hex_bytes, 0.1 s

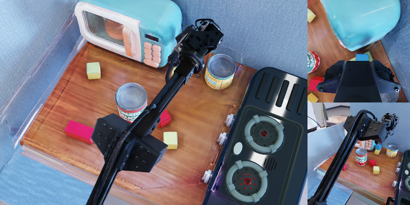R 63 773 498, -27 91 33, 74 -2 67, 51. Camera 870, 0 90 44, 100 0 0

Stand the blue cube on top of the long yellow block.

7FB8007FC800800800003
